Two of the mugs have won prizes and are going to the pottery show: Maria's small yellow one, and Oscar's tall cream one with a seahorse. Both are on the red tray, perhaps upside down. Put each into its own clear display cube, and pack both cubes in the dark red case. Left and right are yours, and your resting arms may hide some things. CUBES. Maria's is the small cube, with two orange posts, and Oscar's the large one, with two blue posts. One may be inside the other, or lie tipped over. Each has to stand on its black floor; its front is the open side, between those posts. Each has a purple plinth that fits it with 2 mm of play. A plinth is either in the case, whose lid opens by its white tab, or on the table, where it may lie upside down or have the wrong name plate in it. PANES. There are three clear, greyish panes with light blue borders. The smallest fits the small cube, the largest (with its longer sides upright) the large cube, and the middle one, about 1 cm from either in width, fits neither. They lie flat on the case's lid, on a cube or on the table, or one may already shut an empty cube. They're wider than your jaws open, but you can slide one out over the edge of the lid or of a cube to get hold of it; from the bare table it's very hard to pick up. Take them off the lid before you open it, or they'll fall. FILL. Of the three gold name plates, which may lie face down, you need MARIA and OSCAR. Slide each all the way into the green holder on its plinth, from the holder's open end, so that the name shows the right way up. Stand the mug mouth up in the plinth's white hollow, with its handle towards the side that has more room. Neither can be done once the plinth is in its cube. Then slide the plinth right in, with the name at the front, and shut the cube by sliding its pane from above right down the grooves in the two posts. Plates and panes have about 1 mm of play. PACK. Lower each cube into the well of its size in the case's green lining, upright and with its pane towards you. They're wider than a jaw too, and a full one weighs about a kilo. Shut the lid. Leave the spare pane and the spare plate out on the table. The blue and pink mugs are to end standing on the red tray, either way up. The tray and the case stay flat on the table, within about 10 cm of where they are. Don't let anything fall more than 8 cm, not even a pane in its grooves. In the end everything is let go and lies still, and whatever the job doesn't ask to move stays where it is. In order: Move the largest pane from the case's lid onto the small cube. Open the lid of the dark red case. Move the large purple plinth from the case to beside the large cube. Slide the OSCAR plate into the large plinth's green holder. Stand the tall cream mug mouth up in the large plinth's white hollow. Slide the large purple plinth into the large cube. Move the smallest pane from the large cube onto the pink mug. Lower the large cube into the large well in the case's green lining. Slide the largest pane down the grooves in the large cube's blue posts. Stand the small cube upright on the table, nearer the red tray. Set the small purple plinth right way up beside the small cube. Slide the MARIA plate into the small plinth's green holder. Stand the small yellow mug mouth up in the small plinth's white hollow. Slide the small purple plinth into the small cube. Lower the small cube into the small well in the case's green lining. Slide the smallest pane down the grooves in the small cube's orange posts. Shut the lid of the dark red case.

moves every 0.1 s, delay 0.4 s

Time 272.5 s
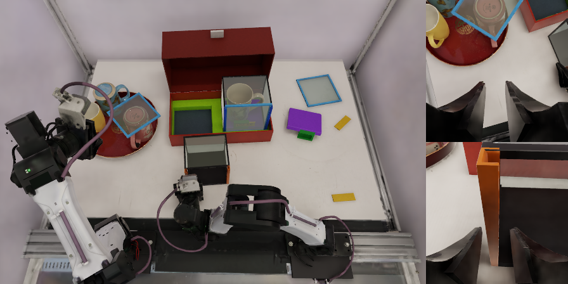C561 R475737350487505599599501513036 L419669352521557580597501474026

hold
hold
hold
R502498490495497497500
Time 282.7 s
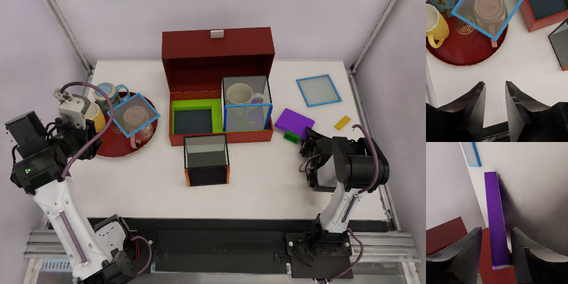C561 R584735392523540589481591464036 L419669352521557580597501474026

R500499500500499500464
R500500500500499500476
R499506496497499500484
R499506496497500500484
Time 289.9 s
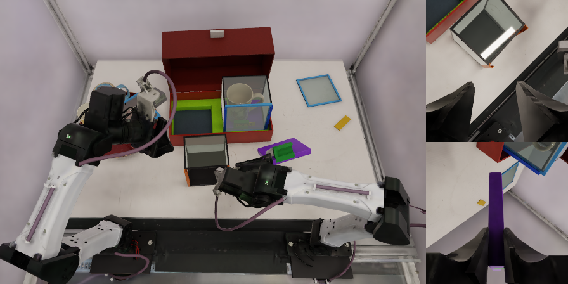C561 R536693344509563577471427562017 L469670348564565542571472435051

R437489489521490519490 L576479495496518485500
R444499491517502537490 L572481494497516486500
R456497498512509543490 L551490493500509489500
R463491501508511544490 L533498492503503492500
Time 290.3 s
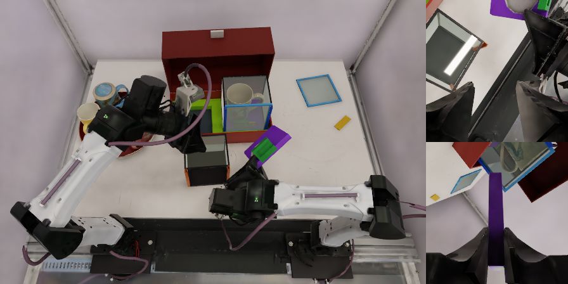C561 R523690340498553585429440536017 L495669347577562518552458426051

R472483503507510539490 L517501495504500495500
R478478503507509534490 L508507498503499498500
R481475503507507530490 L504501501503498499500
R483475503507507527490 L504497502504498498500
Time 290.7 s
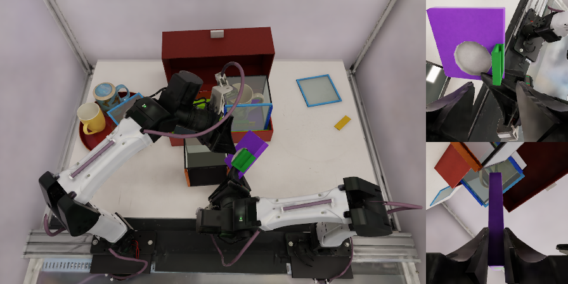C561 R513696337490547588430434528017 L511670346582557505540450423051

R483475503507506526490 L503495502504498498500
R483475503507506525490 L504495502504498498500
R483476503506505524490 L503495501504498498500
R485479502505504521490 L503495501504498498500
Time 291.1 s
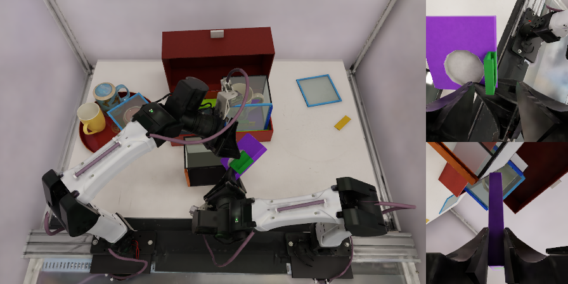C561 R511698337489546588438428530017 L513673344582557504538450423051

R489486501503503515490 L502495500503498498500
R493493501502501510490 L501494500502499498500
R495497500500500506490 L500494500
R496500500 L500496500
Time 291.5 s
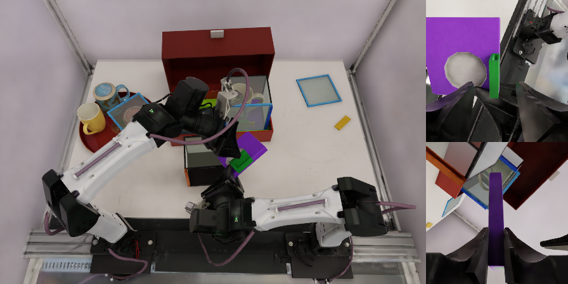C561 R509694337487541590447420529017 L514673345582557505539451422051

R499501499
hold
hold
hold
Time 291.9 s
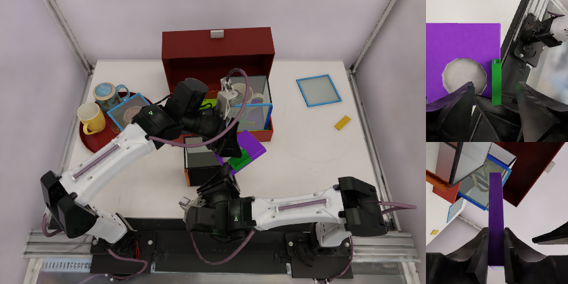C561 R507692337485537592457414528017 L514672345583555507539452421051

hold
L504506499502501501500
L507510499504502502500
L508511499504502502500
L507513498502501501500
L507513500
L506513500500499500500
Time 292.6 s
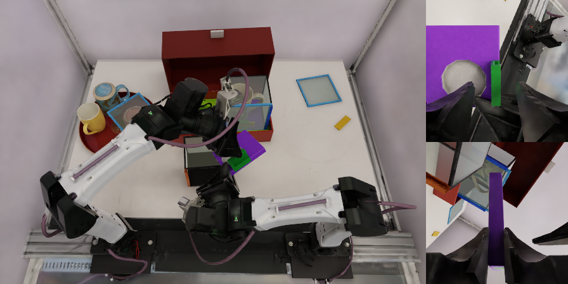C561 R506692337485537592458413528017 L514672345583555507539452421051

L505510499
L505509499500499500500
L503508498
L503507497500500501500
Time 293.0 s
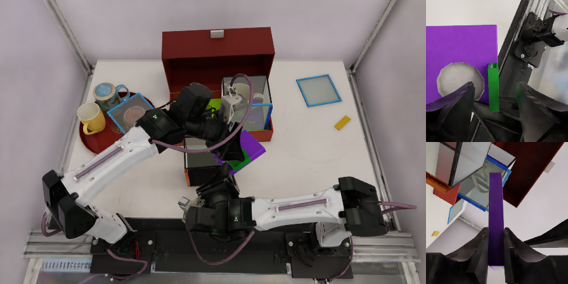C561 R506692337485537592458414528017 L516675343583556507538453420051

L502506498
L501504499
L501503500
L501503501
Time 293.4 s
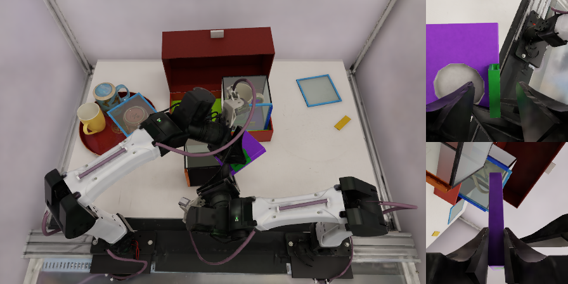C561 R507692337484538591458414528017 L517678342582556507539453421051

L501503500
L501503500
L500503500
L500502501
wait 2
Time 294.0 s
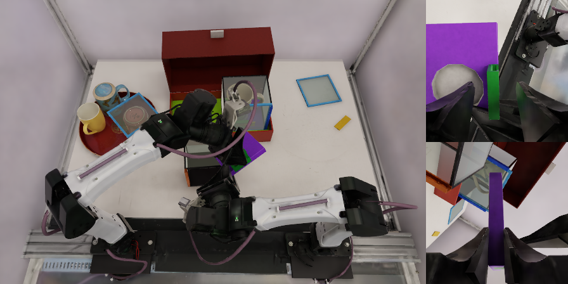C561 R507692337484538591458414528017 L518678342582557507539454420051

L500501500500500500460
L500500501500500500460
L500501500500500500460
L500500500500500500486
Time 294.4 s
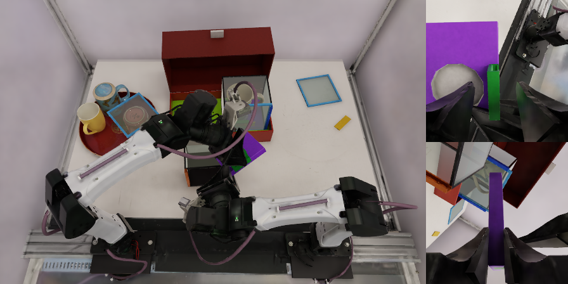C561 R507692337484538591458414528017 L518679342582557507539454420051

L500500499500501500489
L500500499500500500489
L500500499500500500489
hold
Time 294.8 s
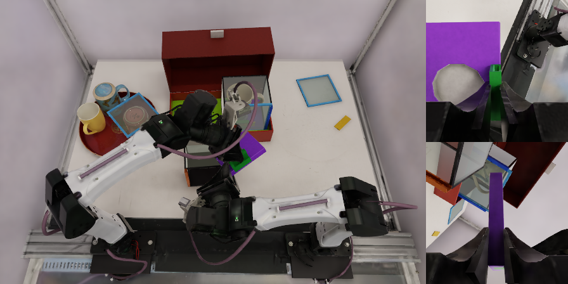C561 R507692337484538591457414528017 L518679342582557508540454421012

hold
hold
hold
R500500501500500500520
R500500501500500500520
R500500501500500500518
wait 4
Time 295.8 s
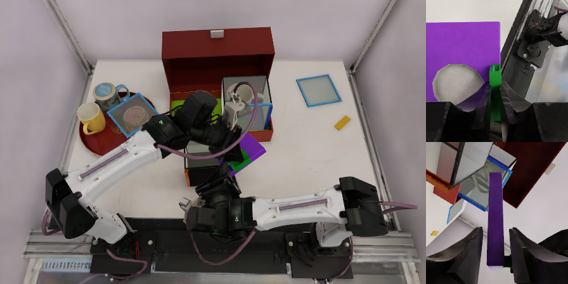C561 R507692337484538591456414528035 L518679342582557507540454421012

hold
hold
hold
hold
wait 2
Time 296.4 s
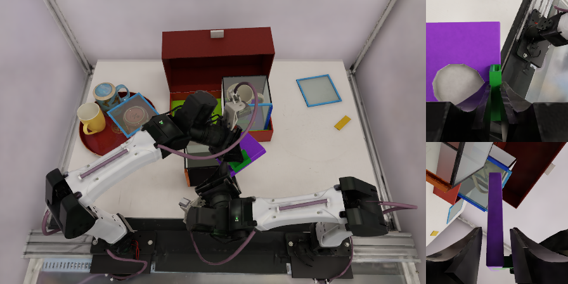C561 R507692337484538591456414528035 L518679342582557507539454421012

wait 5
R500498495500500498511
R501496490500501496511 L500498500
R499495482500501495508 L500498500
R496493475500501494500
R493492467500503497500 L500498500
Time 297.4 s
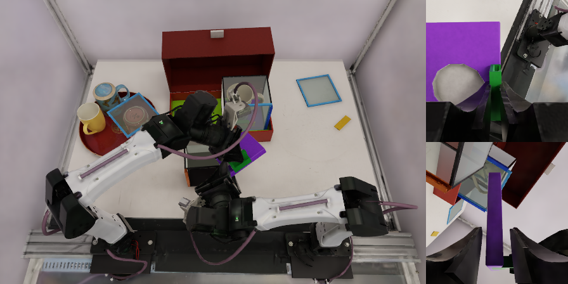C561 R507692337484538591457414528038 L518679342582557508540454421012

R495493463500505499500
R506492462495513510500 L500498500
R517491463491519521500 L500498500
R528487467487525532500 L500498500
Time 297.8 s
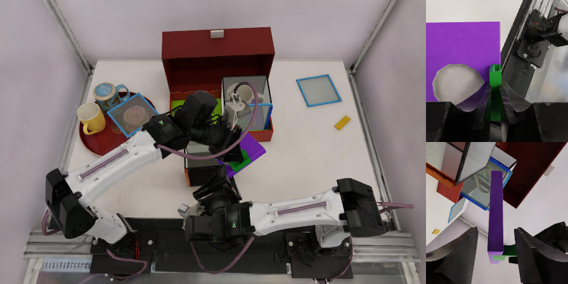C561 R505691332484540590455416529045 L518679342582557508540454421012

R534485469484528540500 L500498500
R544493478486531541500 L501498500
R552499487488533541500 L501498501
R565505504491536540500 L501498501
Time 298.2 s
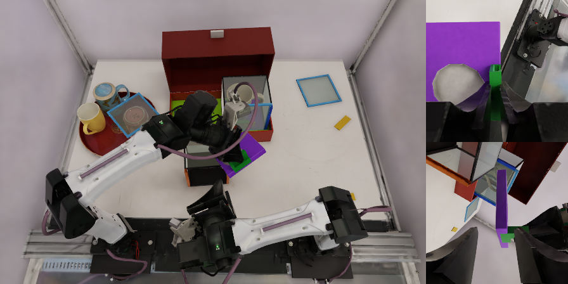C561 R504689319485544589470413538045 L518680342582557507540454421012

R575511517494539538500 L501498501
R579516523495540535500
R578518525496541534500
R571519520497542533500
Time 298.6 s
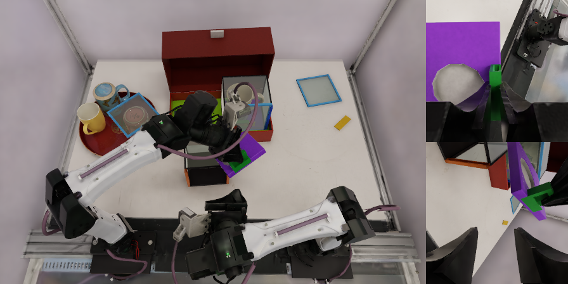C561 R513687313488551585518417552045 L518680342581557507540454421012

R565521516498542531500
R559522513498544527500
R557523510498545523500
R553523508498545520500
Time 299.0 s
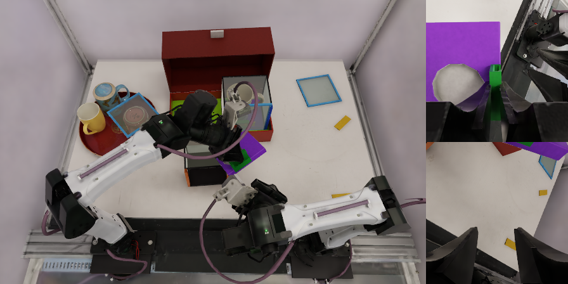C561 R536692319500554584565436541045 L518679342582557508540454421012

R550523506498545518500
R547523504498546516500
R543524503498546516500
R538524502499546515500 L499501500
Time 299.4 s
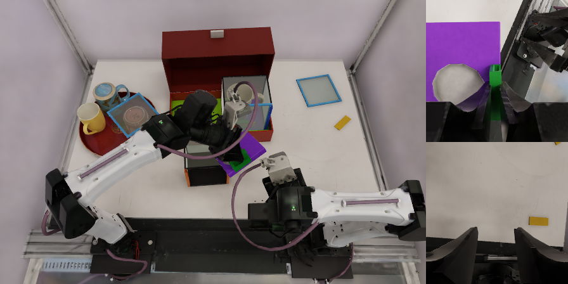C561 R553698325518559579593463507045 L518679342582557508540454421012

R535525502499545514500
R533525502500545512500 L493507490502504504490
R532525502500545511500 L488514481505507507490
R532525502501545510500 L482520465509512511490
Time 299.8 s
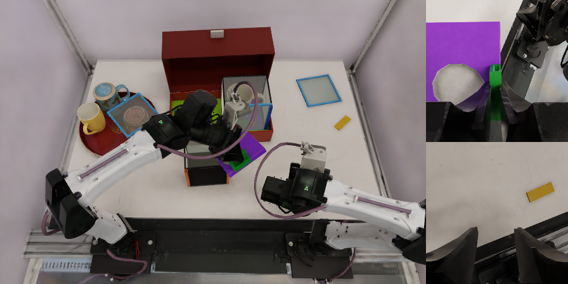C561 R568705328541565563590481461045 L518679342582557508540454421012

R532525502501545510500 L478525452512516514490
R530523501501541509500 L474534442515519517490
R527521501501538508500 L472542440517520519490
R522516500501528504500 L473554450519519517490
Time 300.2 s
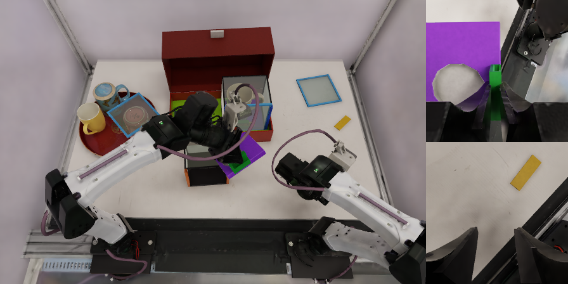C561 R579711330558571540562494422045 L517679340581559506538456419012

R518513498499522501500 L475561460520516515490
R511508497498512500500 L474571479519512513490
R506505496497507500500 L477573492518508510490
R503504496496503500500 L479575503517506508490
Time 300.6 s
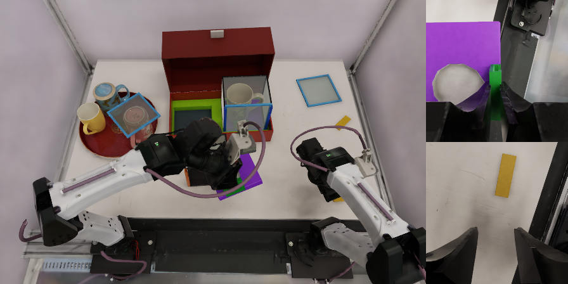C561 R590718332563576513517502402045 L512685318574567498521474406012

R501504494495501500500 L480576507516504506490
R501504494495501499500 L482572511513503506490
R501503493494501499500 L484568514511503505490
R501503493495501499500 L489551515507501503490
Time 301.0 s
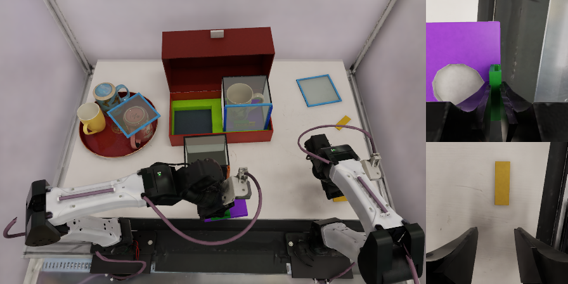C561 R593719333564576509508505400045 L504703309564576498512488401012

R501502493495501500500 L493540513504501502490
R501500494497500500500 L496526511
R501500495 L497517508
R501500497 L496514505
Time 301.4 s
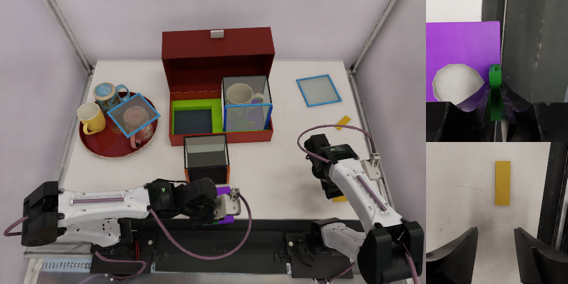C561 R593720333564576508507504400045 L497724310558582503509498400012

L494514503
L492516502501500503490
L491516502500500504490
L491515502500500504490
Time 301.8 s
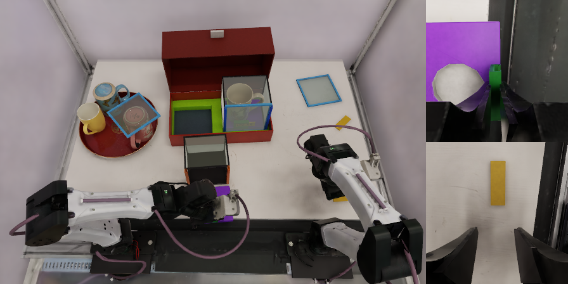C561 R593720332564576505507501400045 L498729312559581505509500400012

L494509502500499503490
L498503501
hold
hold
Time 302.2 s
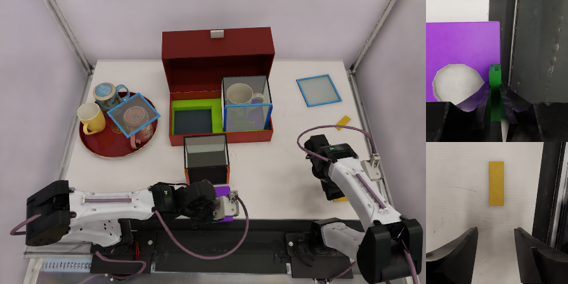C561 R593720331564576505506501400045 L497731313558581505508501400012

hold
hold
L498499501500500501490
L497498503499501502490
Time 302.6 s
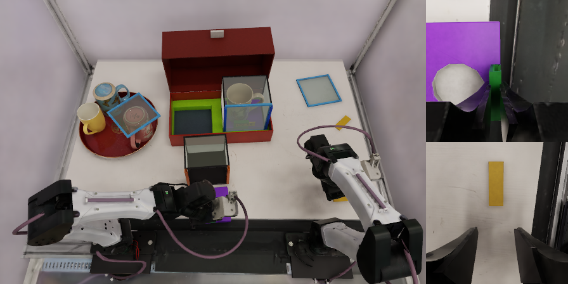C561 R593720331564576505507500400045 L496733313557582506509501400012

L498497505
L499496507
L500496507500501501490
L502494506
L504492506
L505492506
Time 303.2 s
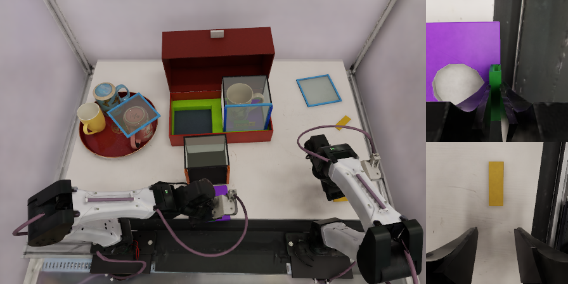C561 R593720331564576505507500400045 L495733315556583507510501400012

L507492508499502498490
L509491510499503497490
L510490514500502496490
L511489516502502495490
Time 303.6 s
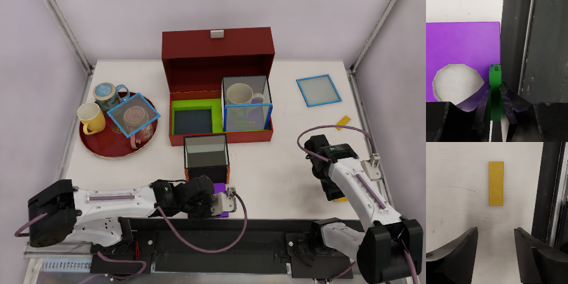C561 R593720331564576505507500400045 L494734317555583508510502401012

L511489514502501496490
L508493510502502497490
L506495505
L505497503501502499490
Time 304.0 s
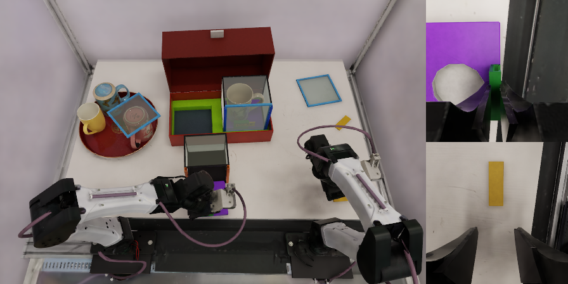C561 R593720331564576505507500400045 L494734320555583506510501401012

L503499502
L501502501501501500490
hold
hold
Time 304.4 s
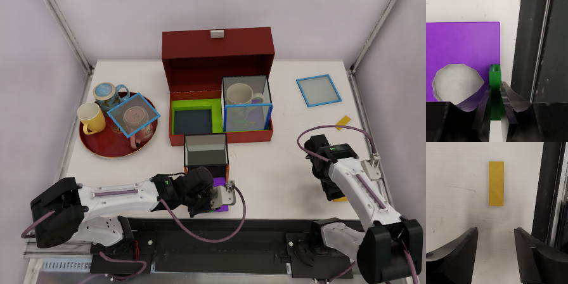C561 R593720331564576505507500400045 L494734322556583508510503401012

hold
hold
hold
L501501499500500500517
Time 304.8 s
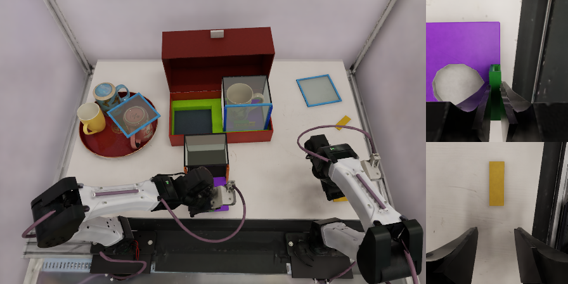C561 R593720331564576505507501400045 L494734323556583508509503400012

L501501499500500500517
L501500499500500500515
L499501499
L497502498
L497502498
L497502498
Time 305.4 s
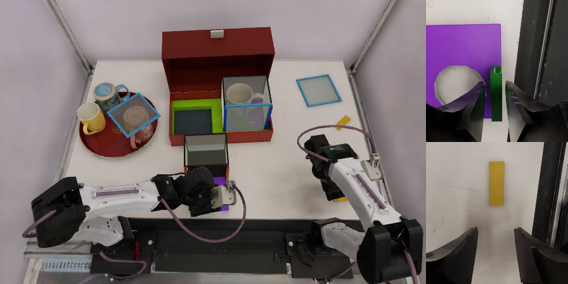C561 R593720331564576505507501400045 L495734323557582509509504401027

L497502499
L497501499
L497501499
L497501498
L498501499
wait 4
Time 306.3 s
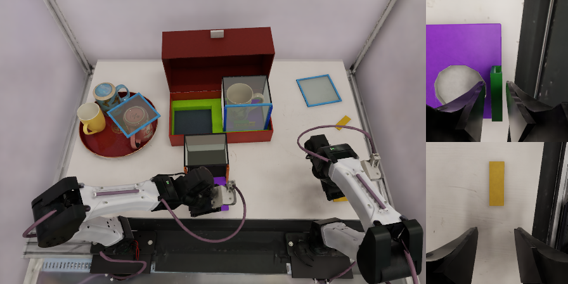C561 R593720331564576505507501400045 L495735323556582509509504401028

R500502504501498504515 L496492499499500500500
R501504508502496509515 L491484498498500500500
R505509509502495515512 L484476495497501500500
R508512511501493518500 L482468495
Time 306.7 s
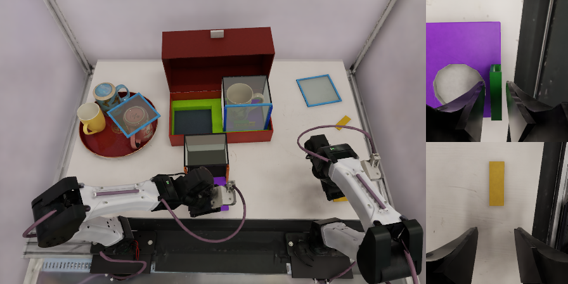C561 R593720331564576505507501400045 L494735323555583509509504401028

R514518511499492522500 L480461496499502499500
R517521512498490524500 L479459498501502500500
R518525511499491520500 L487456503511511507500
R516528511499490515500 L495457508522520514500
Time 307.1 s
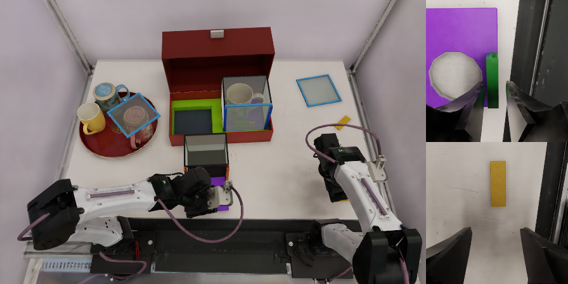C561 R596721331556583504503503400060 L489732321553585507510502401028

R509525509500491509500 L506457511530529518500
R505521508501494505500 L512458513534533520500
R503511508503496501500 L511460516536534521500
R502505508503497500500 L511458518537534520500
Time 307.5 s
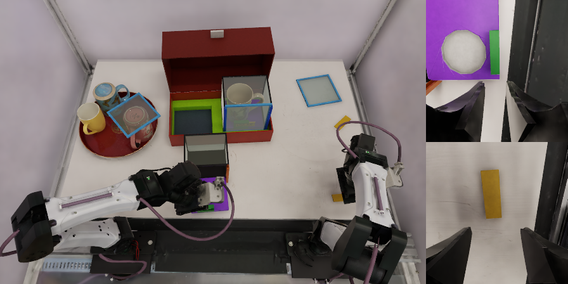C561 R603727331540592500500500400060 L485722322552585509507507400028

R502501508503497500500 L512456518538534520500
R502500508503498500500 L514455518538534519500
R502500507 L516454517538534519500
R502500506 L517453516537534519500
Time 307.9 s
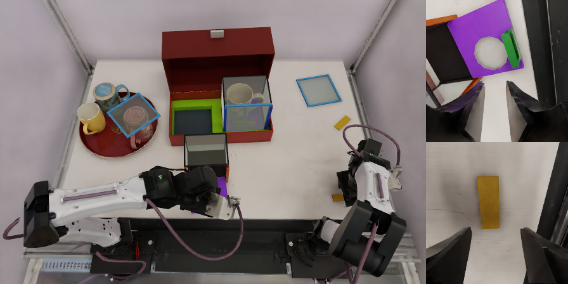C561 R604733330534594499504498400060 L490711323542589519471533410028

R501500505 L516455514534532517500
R501500503 L516458513532529516500
R500500502 L513468510526524512500
L513476508521519509500
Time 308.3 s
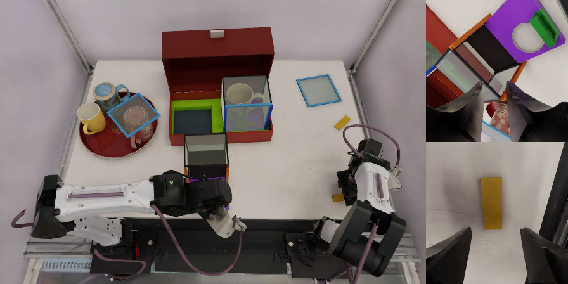C561 R605733331534594501505499400060 L496701325536586535437550441028

L510482506514512505500
L508486504509507502500
L507488503505503499500
L507489502504502498500
